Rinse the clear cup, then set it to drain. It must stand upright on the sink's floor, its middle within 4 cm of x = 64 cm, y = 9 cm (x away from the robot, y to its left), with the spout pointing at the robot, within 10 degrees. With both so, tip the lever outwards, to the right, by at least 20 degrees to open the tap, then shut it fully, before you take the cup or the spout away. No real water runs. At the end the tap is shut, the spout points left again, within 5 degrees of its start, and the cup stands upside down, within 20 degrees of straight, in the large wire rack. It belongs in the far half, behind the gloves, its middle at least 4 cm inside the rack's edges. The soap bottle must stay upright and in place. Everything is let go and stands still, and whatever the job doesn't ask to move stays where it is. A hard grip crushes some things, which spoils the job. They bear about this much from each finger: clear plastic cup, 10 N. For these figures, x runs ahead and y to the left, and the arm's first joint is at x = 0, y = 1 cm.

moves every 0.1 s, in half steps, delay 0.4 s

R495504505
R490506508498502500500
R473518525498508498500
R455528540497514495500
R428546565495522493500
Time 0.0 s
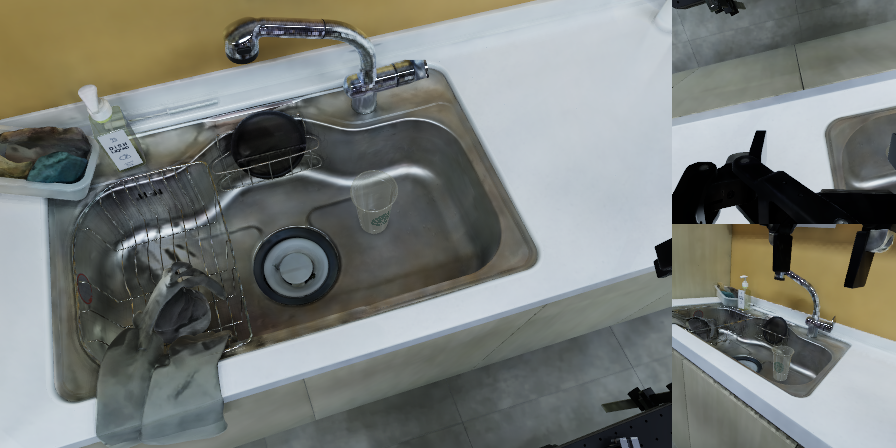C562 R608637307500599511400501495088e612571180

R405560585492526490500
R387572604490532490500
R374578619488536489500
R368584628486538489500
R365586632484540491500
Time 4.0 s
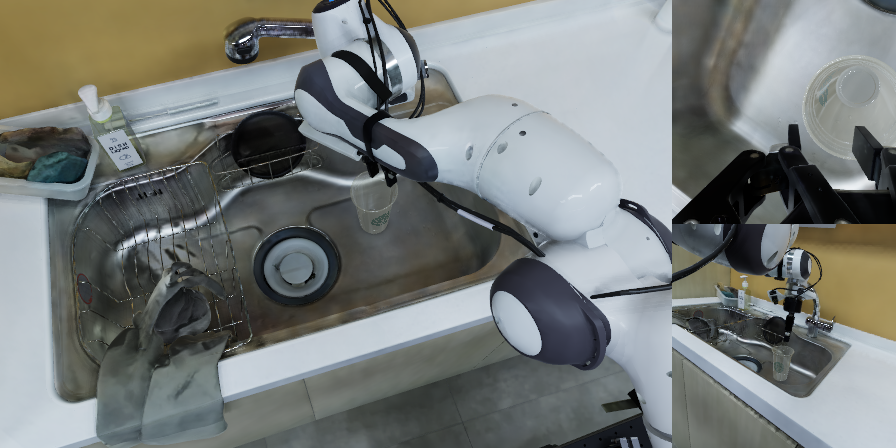C562 R526703381526593475434536566044e568621297

hold
hold
hold
hold
R500506498498502500500
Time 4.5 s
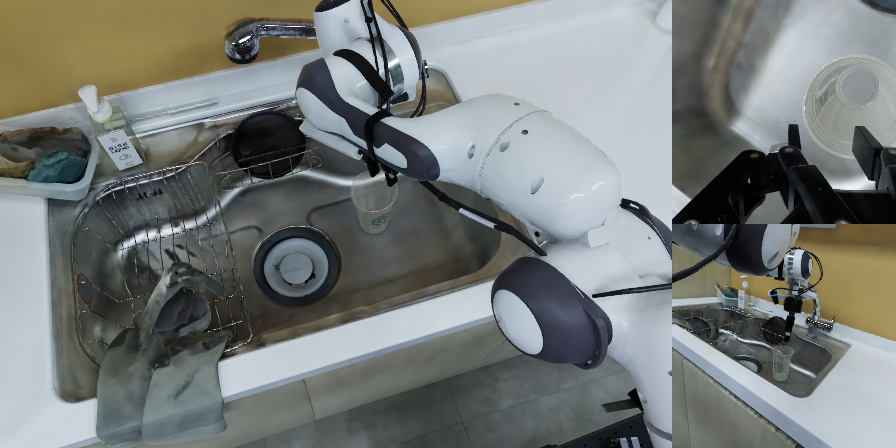C562 R526703381526593475434536566044e568621297

R501510496
R504530491500506500500e508488502
R507546487500508500500
R512566482500508500500
R518576479
R521580478
R522578474
R522566474
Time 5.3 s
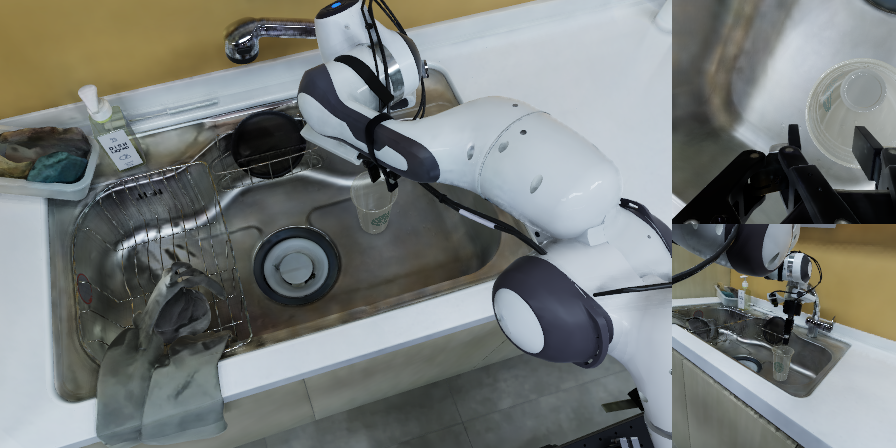C562 R527707380526593473436538567044e569621297

R521554476
R520536480
R518524481
R520510482
R522500480
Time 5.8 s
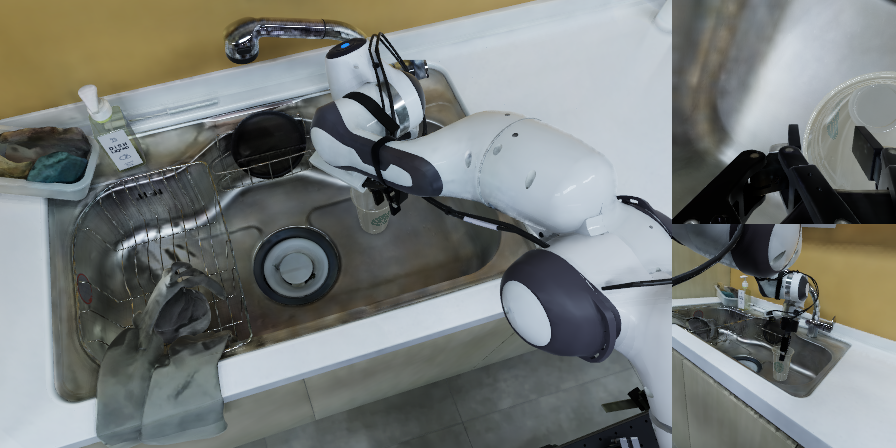C562 R530723376525592471438538568044e571621298

R530492471
R538488465
R546486456
R551484451
R551484447
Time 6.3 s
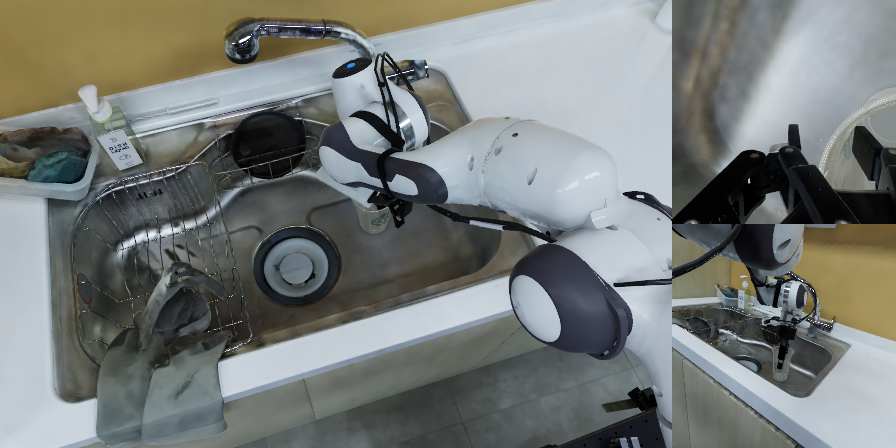C562 R533729373525592471437538568044e573617298

R552484445
R547484448
R544484456
R533486468505500503500
R525488478505502503500e509452475
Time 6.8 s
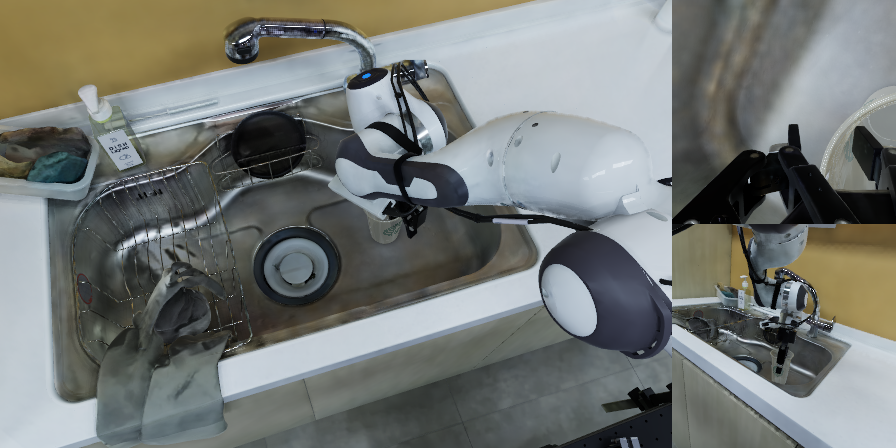C562 R539729366525592471437539568044e577608296

R517490487505502503500e504464480
R511490494
R507492497
R506492499
R504494501
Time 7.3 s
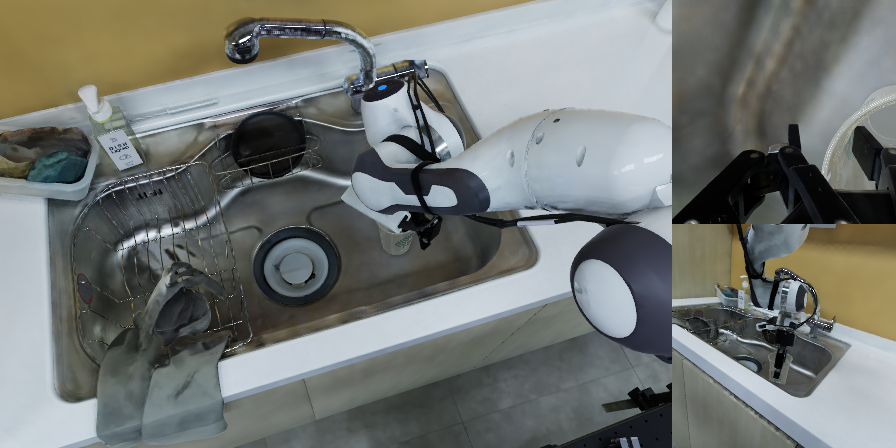C562 R544728360526592471437539568044e580600294

R504494501
R500494498
R498496498
hold
hold
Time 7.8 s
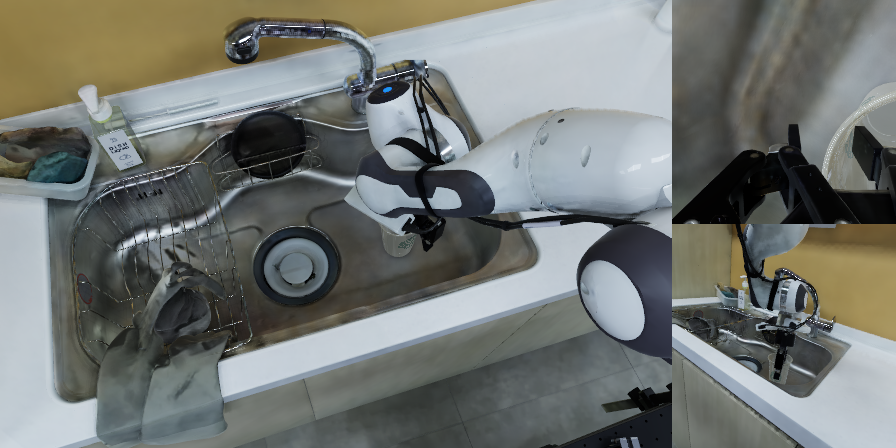C562 R545727359525593472438537569044e580598292

hold
R500502502
R499502504
R499502504
R499502504
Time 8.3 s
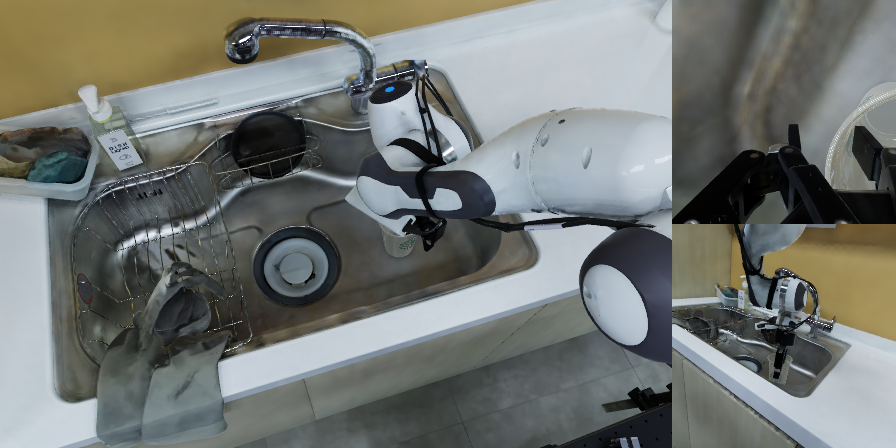C562 R545726359524593473438536569044e580596291

R499502504
R499502504
R497500504
R497498505
R492486509
R489476514
R482450519
R477428522
R471402523
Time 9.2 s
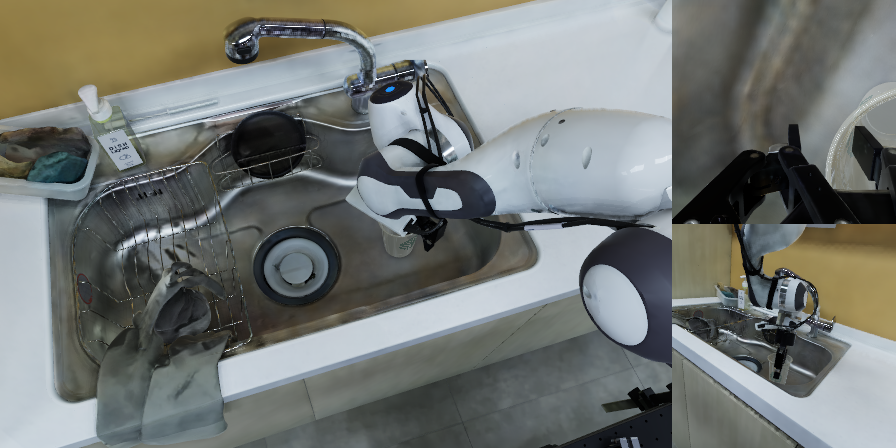C562 R545726359524593473437536569044e580596291

R467382524
R460368527502502500500
R454362527507506506500
R443354529516512513500
R437346528521518518500
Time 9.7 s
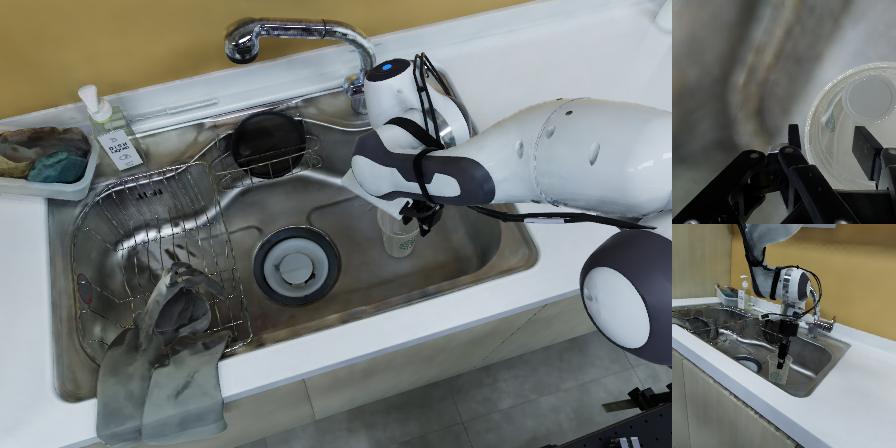C562 R542717364523594474437535570044e580595290

R431338529528524524500
R425334530533528527500
R417340536536530532515
R417350536538532532514
R414370544538534534512
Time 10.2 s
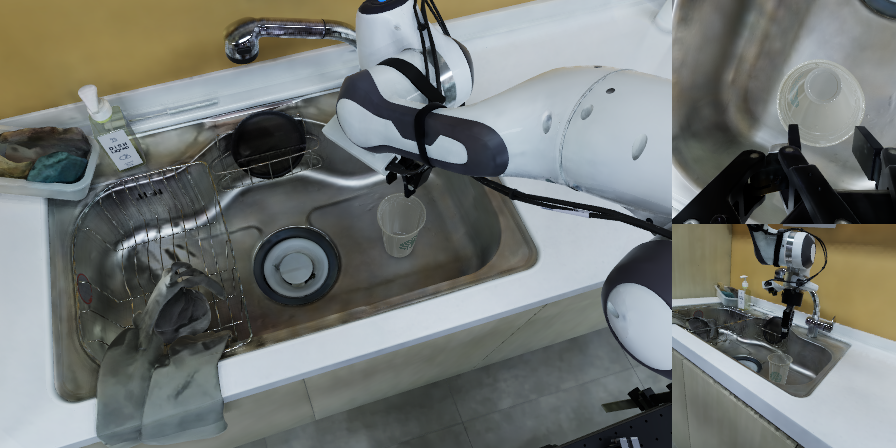C562 R531691372514597482438522575044e580588285

R410384551540534537500
R404396560540536537500
R401404568539536539500
R396408569539536539500
R394406572539534539500
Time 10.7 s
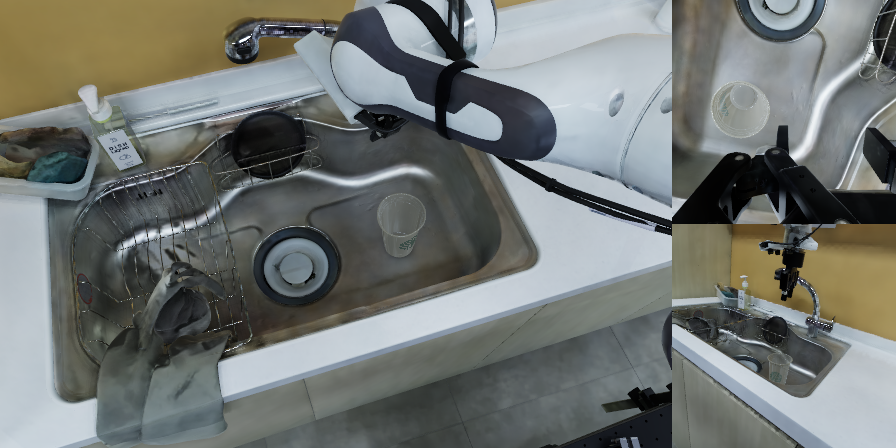C562 R513659383490599508450488586058e582578276

R407414569536532534500
R417424569533530529500
R440450557525522519500
R456472546516516513500
R473492533509512508500
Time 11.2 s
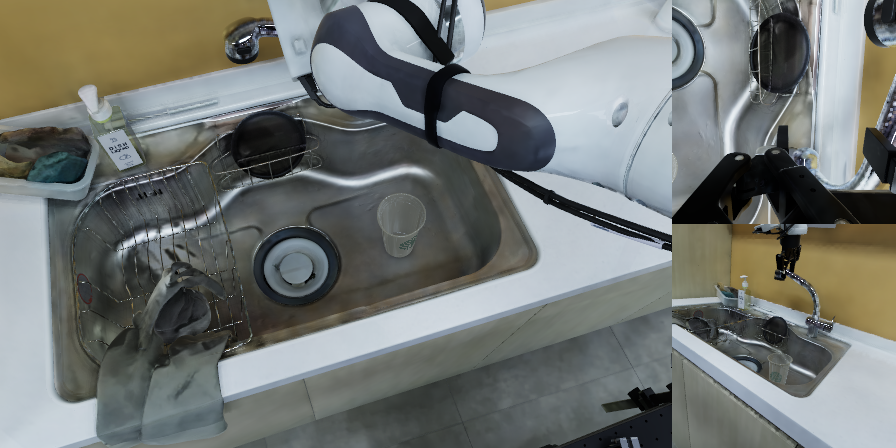C562 R493639396470587538475454585058e581576273

R485500525505508503500e480518510
R492504519504506501500
R491504514
R490506508
R490506508
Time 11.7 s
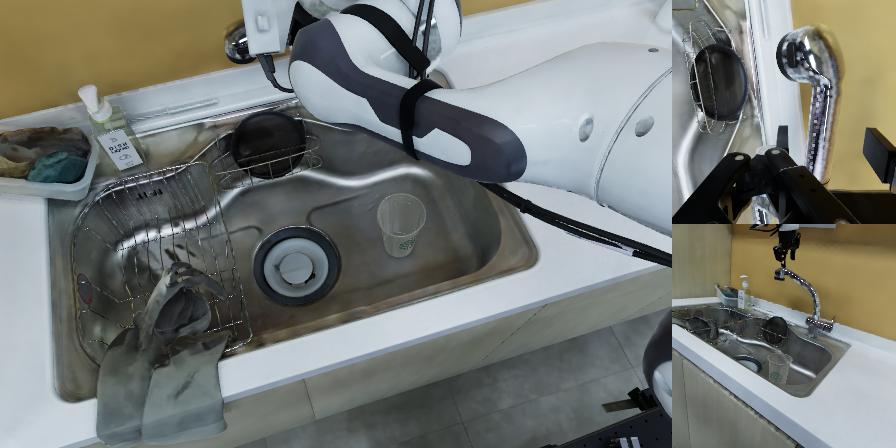C562 R484629403464577552489441580058e577577273

R492508509
R494506507
R497504505
hold
hold
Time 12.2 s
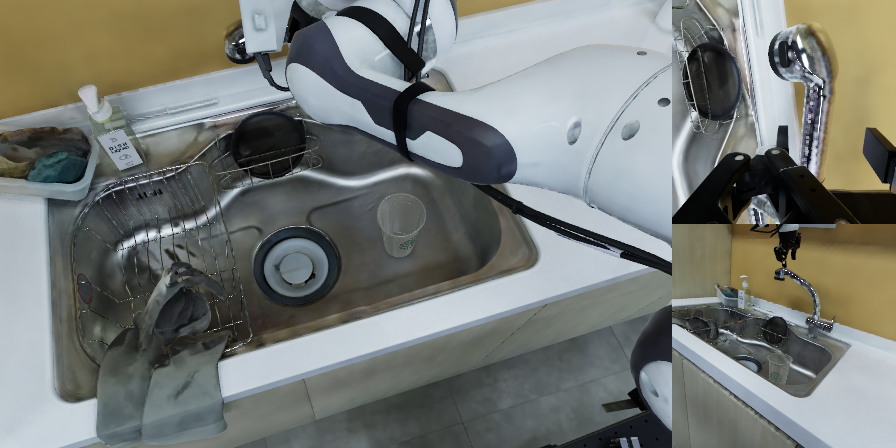C562 R484629404465577554491440579058e576578273

R502498498
R502498498
R503500496
R503500496
R503500496
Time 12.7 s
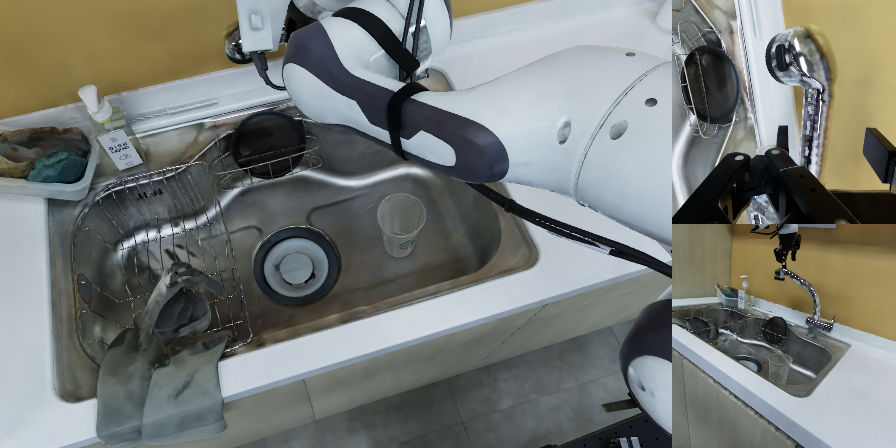C562 R483630405465577554492440580058e575579274

R503500496
R503500496
R503500496
R500504500
R500508502
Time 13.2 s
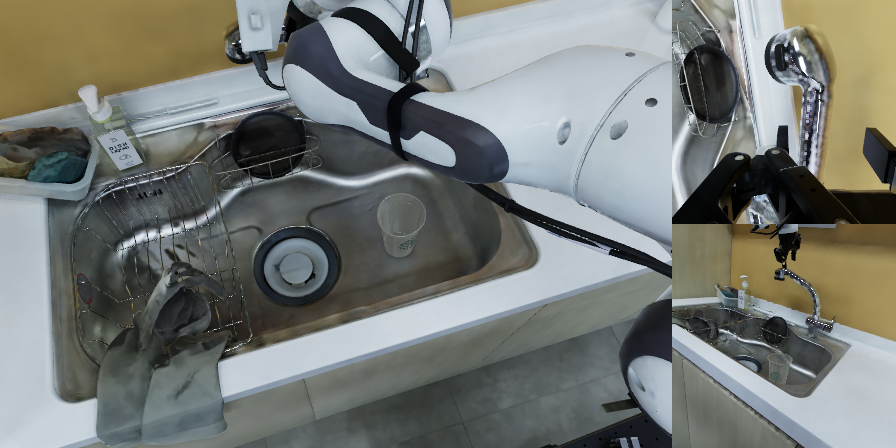C562 R483630405465576554491440579058e575580275

R491522513
R485536524
R474552536
R466560546
R463558552
R463554552
R471540545502500502483
R477528534502500500483
R489514512503494495486
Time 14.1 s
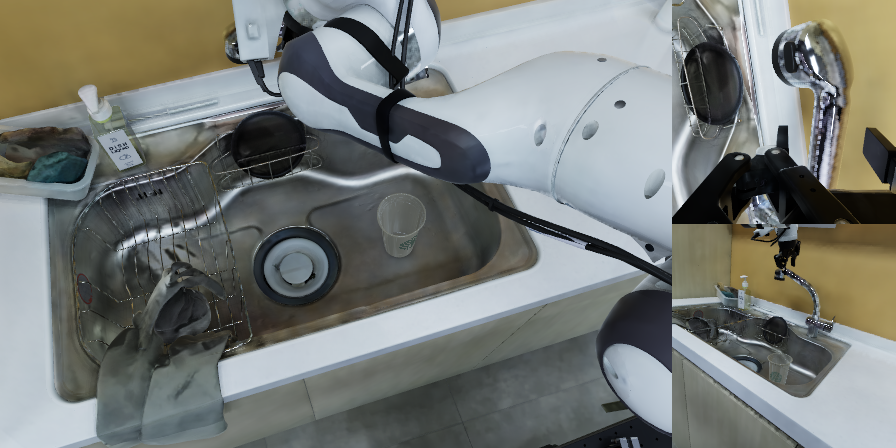C562 R481637408466578553491441580058e573584278

R500512490504488489495
R517514458504476478500
R532516433504466470500
R554520407504454460500
R569520390505448456500
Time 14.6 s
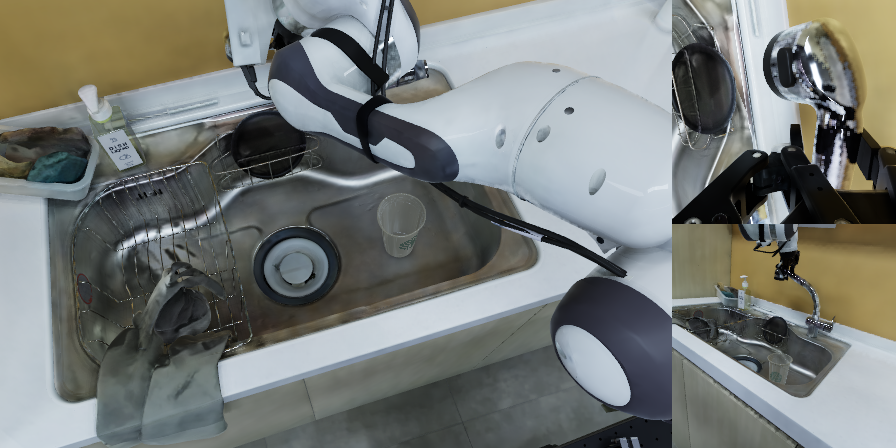C562 R477643413466577554490440579041e569590282

R587522383504440452500
R601524382504436450500
R616524391504432448500
R625526399505430446500
R632526412505426446500
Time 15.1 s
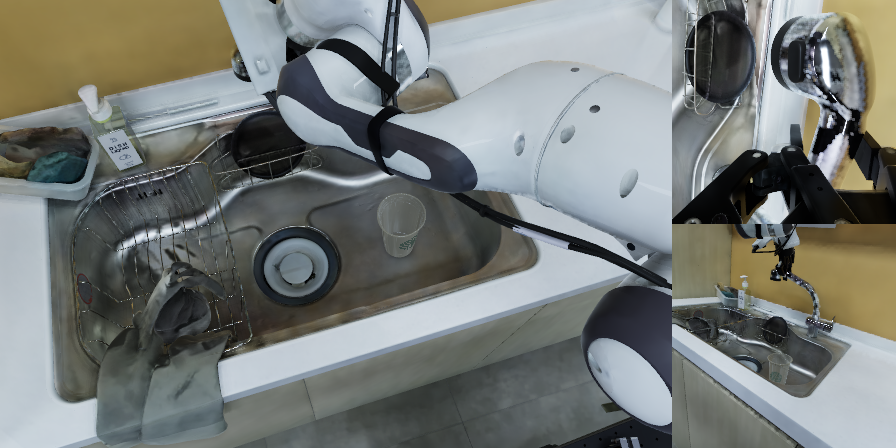C562 R482644406470580552462440570041e573584278

R634526421503424445500
R636524434503420445500
R634524443500420447500
R630522455500420451500
R624520464497422454500
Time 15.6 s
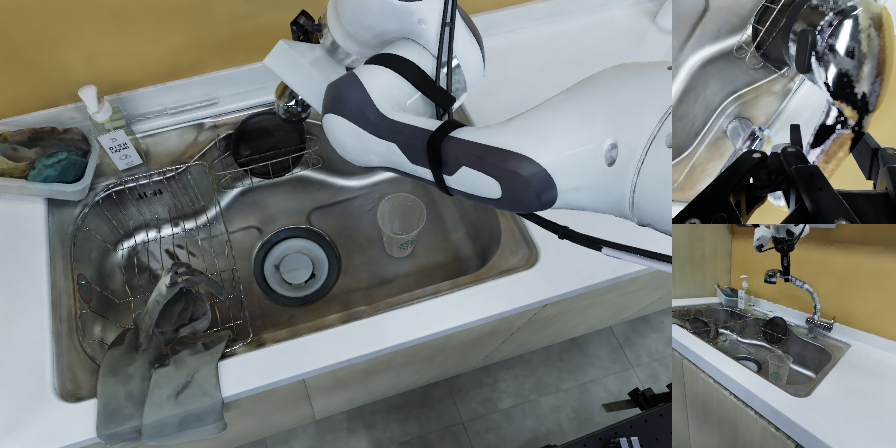C562 R498644393475585547422454542041e583572268

R608518471496430460500
R592516478495436466500
R571514480495448474500
R557512483494458480500
R540508482495470487500
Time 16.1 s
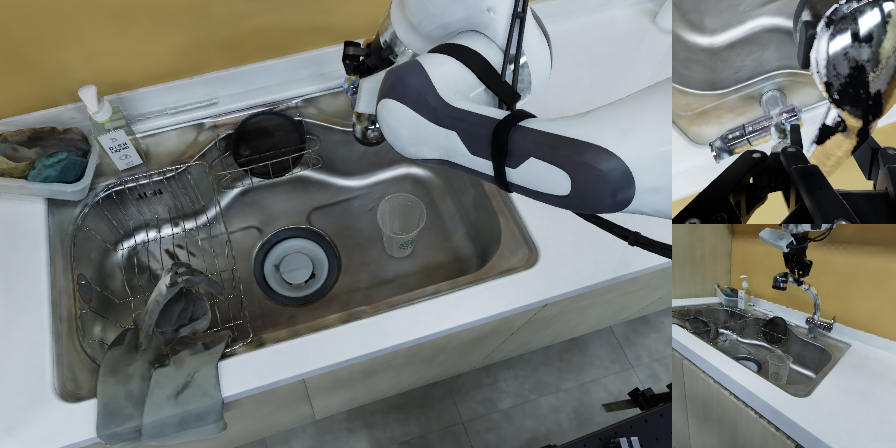C562 R519646389482590541402481497041e590566262

R530506482496478491500
R520502480495484495500
R517502479495488497500
R515502478495492497500
R512500480494494499500
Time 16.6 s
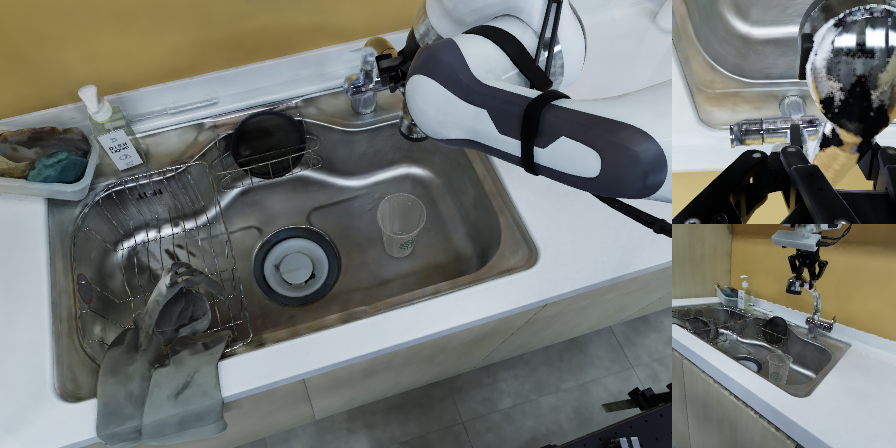C562 R530647389485592536404496472041e593565261

R512500480496494499500
R512498482496494499500
R509498484
R507496487
R504496493
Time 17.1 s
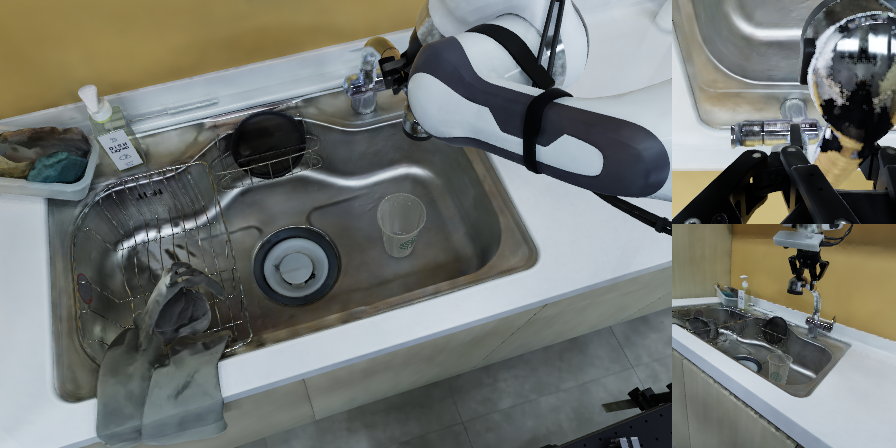C562 R531648389486593535405497469041e593565261

hold
hold
hold
R497500504
R497500504
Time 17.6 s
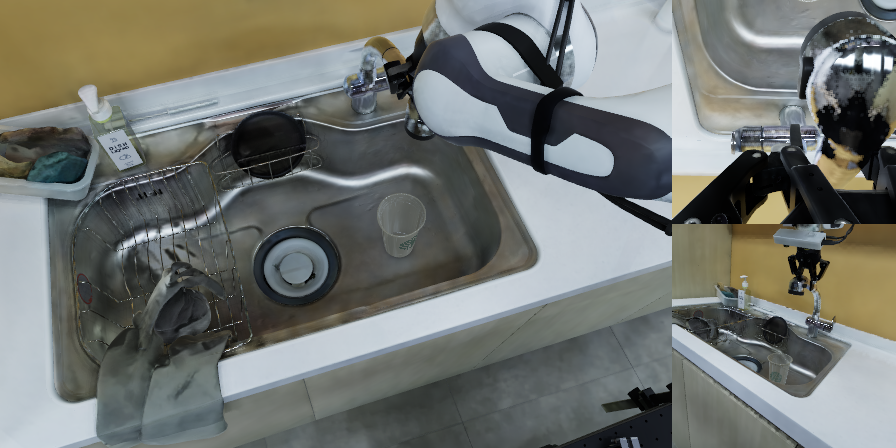C562 R532647387485593533406497466041e594565260

R497500504
R497500504
R497500504
R497500504
R497500504
R497498504
R497496504
R500484498500500500510
R501472494500500500510
R507446483500500500508
R511422474
R520406471500498500500
R527400475500496502500
R547420499499492506500
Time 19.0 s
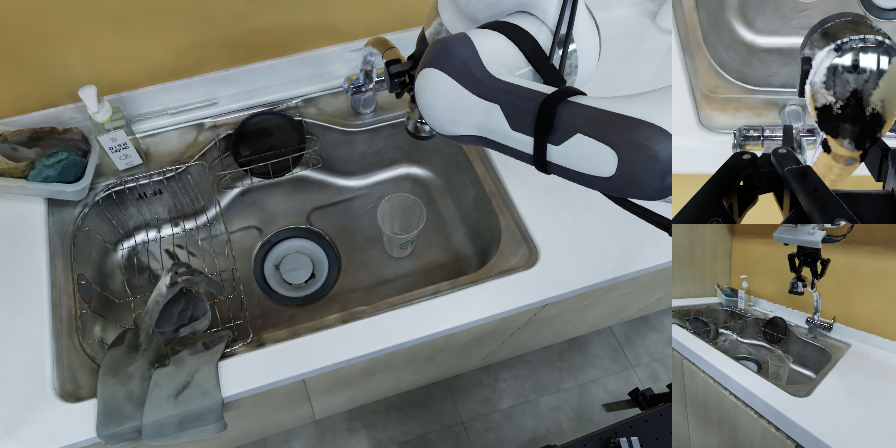C562 R533646386485593533406497467051e594564258

R562442525496490507500
R580476561496486511500
R586500589495484513500
R571530604495484513500
R553552613496486511500
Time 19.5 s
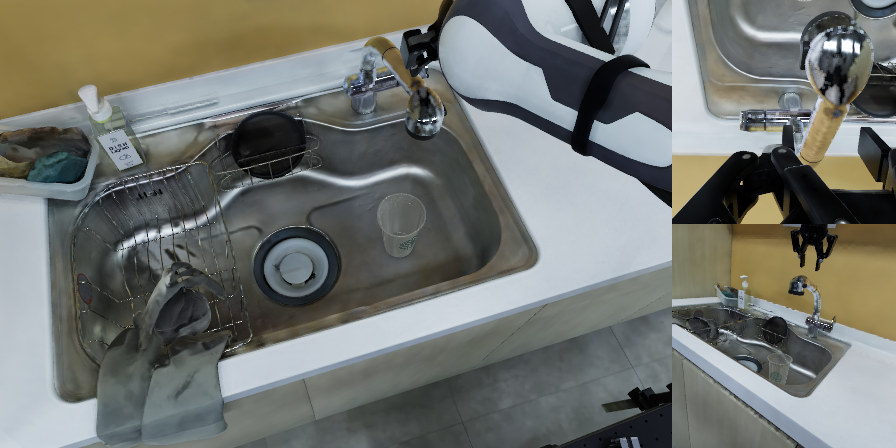C562 R537630383482593533407494465051e596561252

R520580612496488509500
R496598609496492507500
R480610608497494504500
R475616611
R472616611
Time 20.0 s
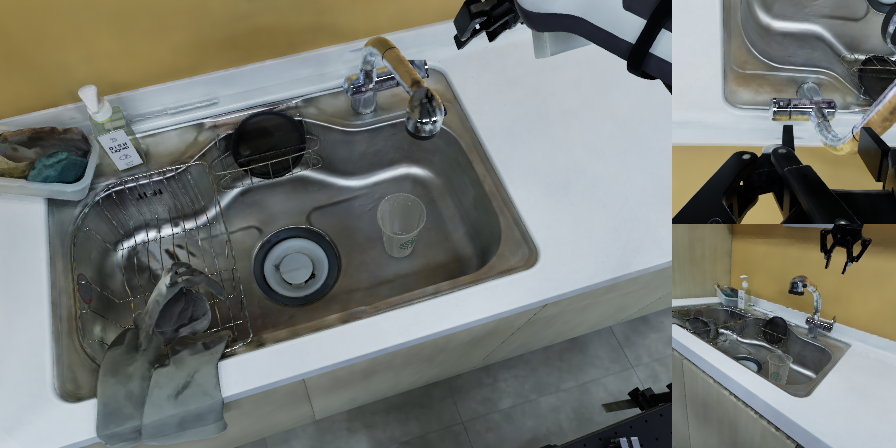C562 R553631396473592530410487458051e599564260

R474616609
R474610599505500497500
R474604589505500497500
R475594574505502495500
R473586564505502495500
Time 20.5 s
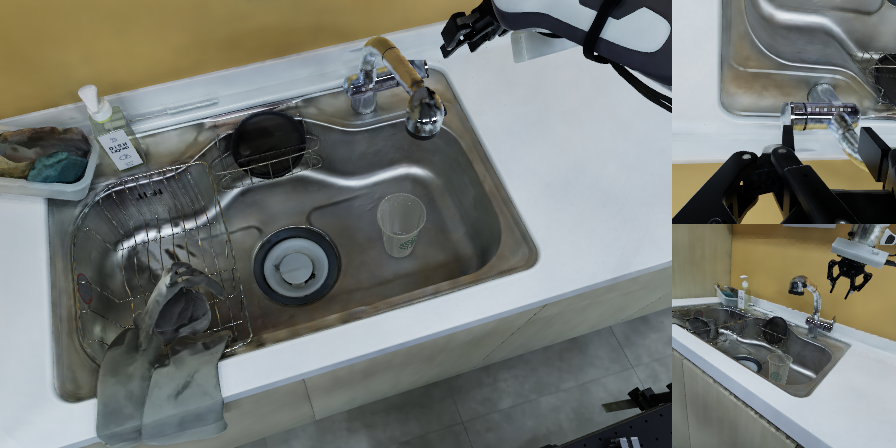C562 R552651411469591526412482456051e600576278

R475576554506502493500
R476568546506502493500
R480556539506502493500
R485546534506504493500
R490534529506504493500
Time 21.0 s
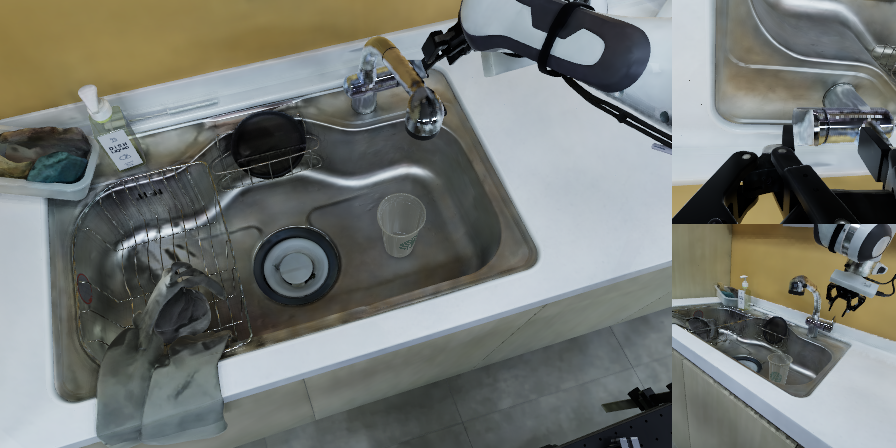C562 R548668421467591525413481455051e599588290

R493526525506504493500
R496518522504504493500
R498516520504504493500
R498514518504504493500
R499516516504504493500
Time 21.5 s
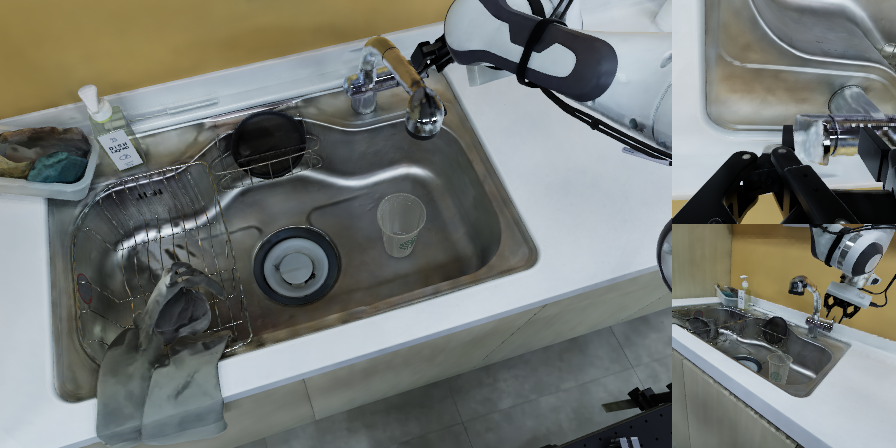C562 R545676424467591526413481454051e597594294

R499516514504504493500
R495516513503504495500
R496512511
R498506508
R501500504
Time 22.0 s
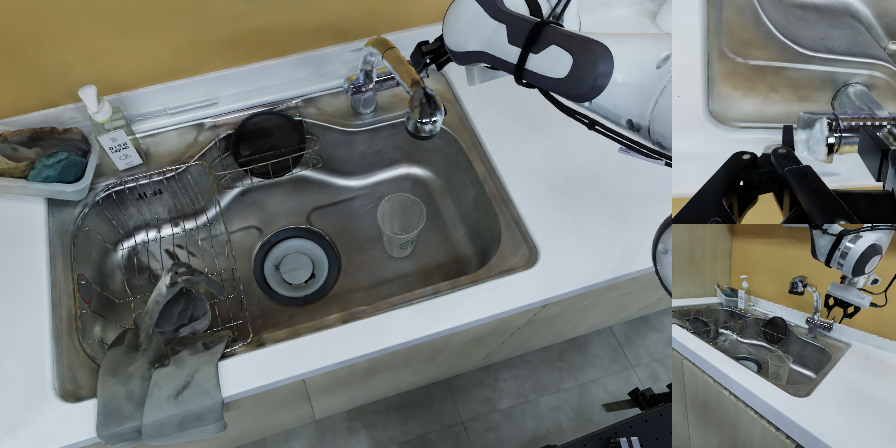C562 R545676425468591526413483455051e597595295

R504496501
R504496499
R503498496
R501498496
R501500496
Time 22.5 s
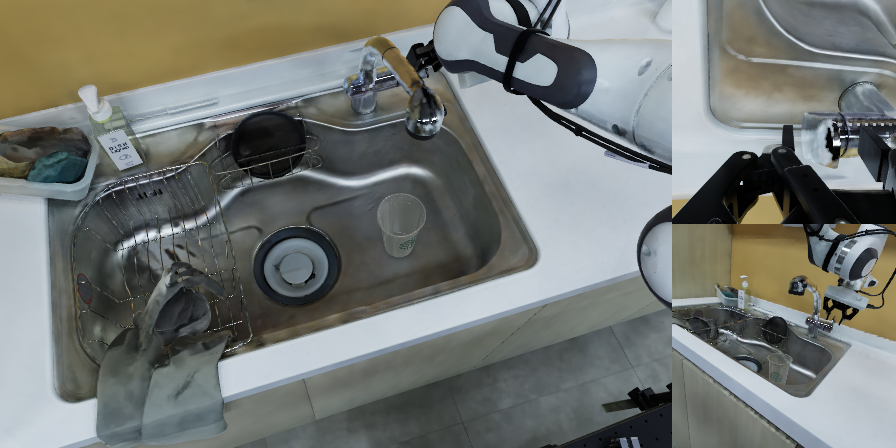C562 R544678427471591528412485456051e595597296

R501500496
R501500496
R501500496
R501500496
R501500496498500502470
R503500496498500502470
R504502499498500500473
R506504501498498500482
R509508506498498502491
R512512513
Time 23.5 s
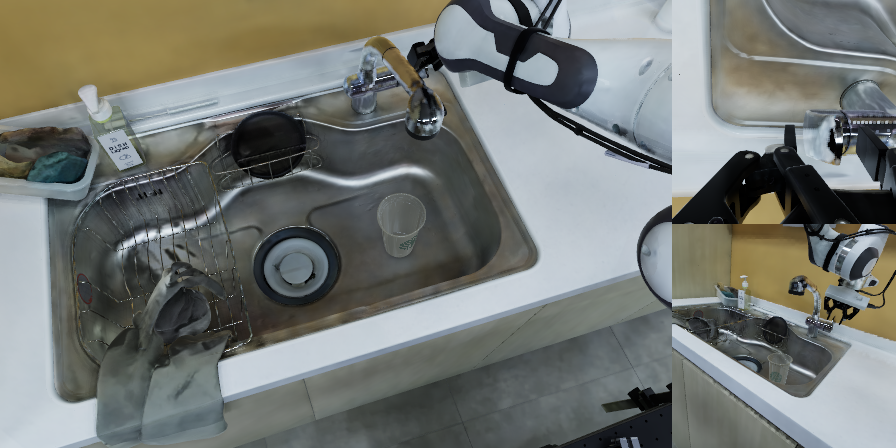C562 R545678427471591528412485456044e595597296

R516518520
R519524526
R518526532
R516528534
R512528533
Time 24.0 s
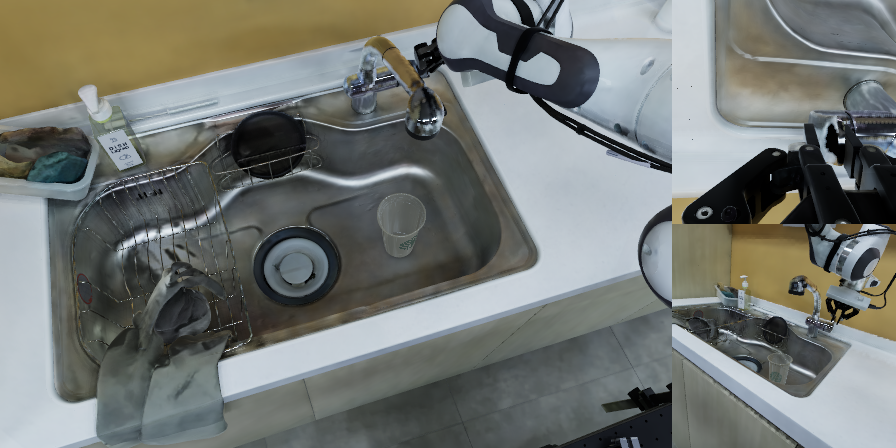C562 R546678428471591529411485456021e596598296

R508526530
R505520526
R504514521
R501508516
R500506512
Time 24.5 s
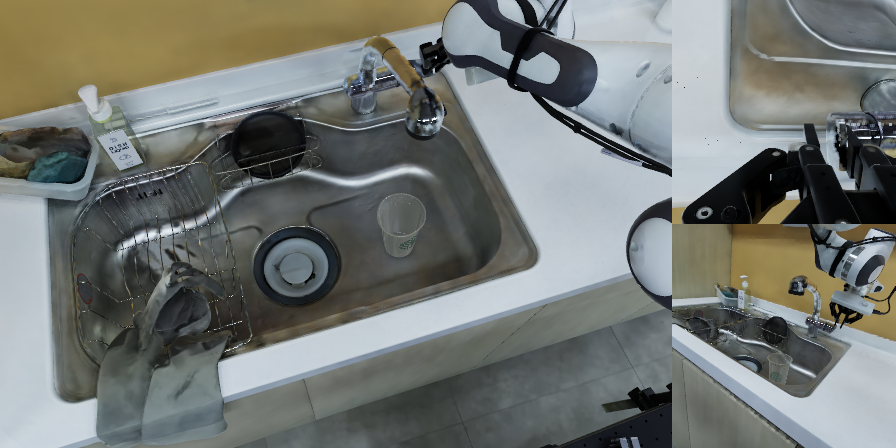C562 R549682432470591528411484457021e596603299

R500504510
R498504510
R498504508
R498502508
R499502506
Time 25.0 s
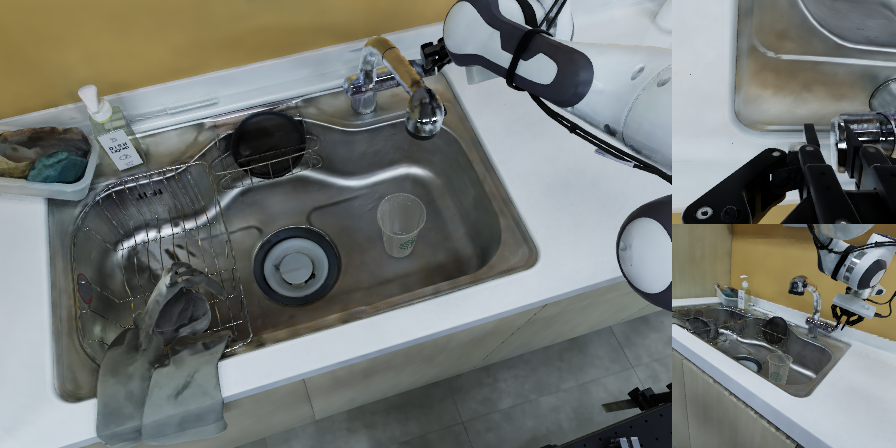C562 R549684434470591528411483457021e596606300

R499502504
hold
hold
hold
hold
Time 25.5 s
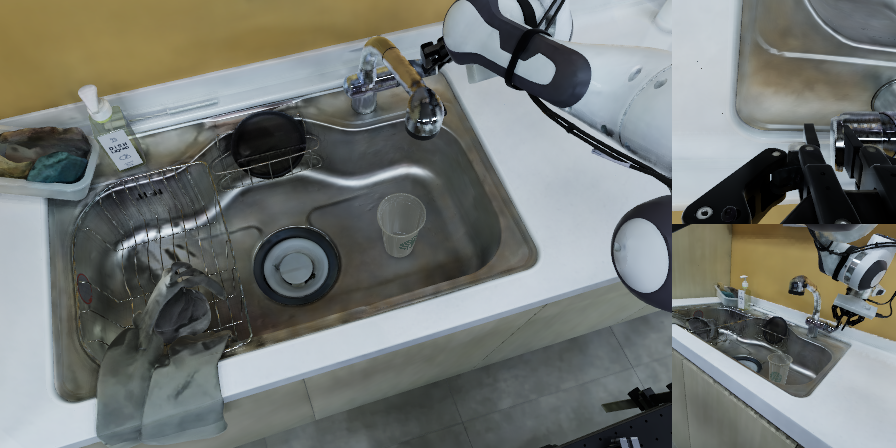C562 R549684434470591527412484455021e596608301

R498500498
R497498495
R491496486
R486494479
R481488472
R479482463
R478476457
R481472453
R481470451
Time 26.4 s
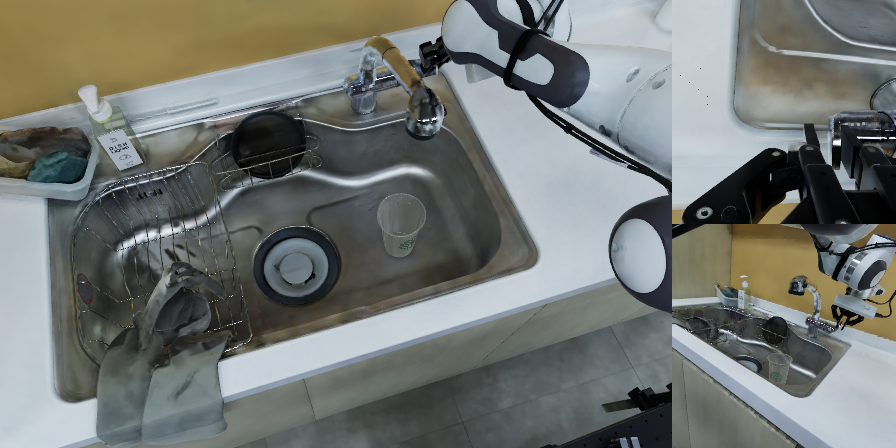C562 R548684435470591527412484455021e596608301

R479470451
R477472453
R477474454
R480478459
R481482463
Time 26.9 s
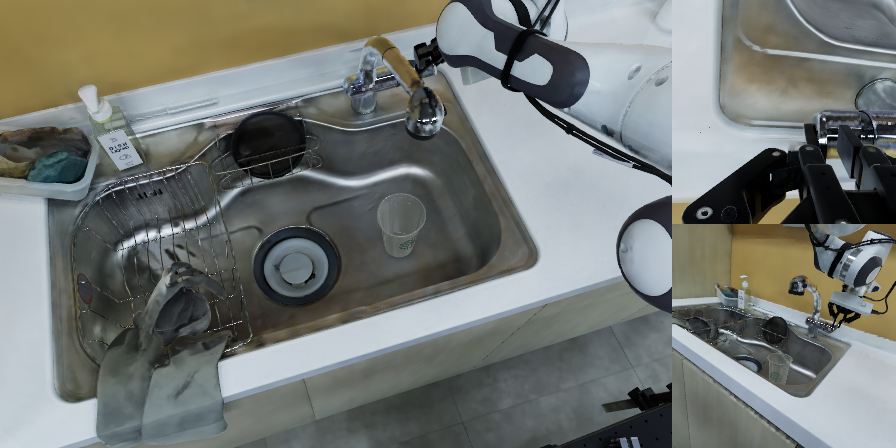C562 R546682432470591528413485454021e595604299

R482486468
R486488471
R485490473
R487490473
R487490473
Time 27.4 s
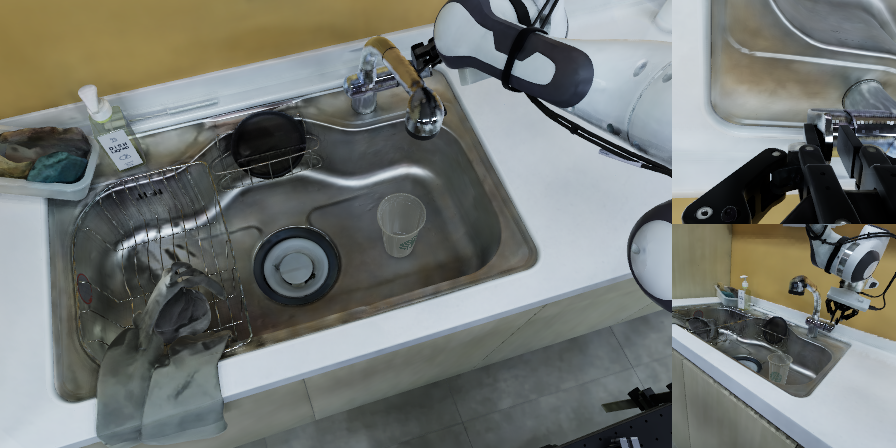C562 R544679429470591527413485454021e595600297

R487494473
R491502474
R494512478
R495516483
R495518485
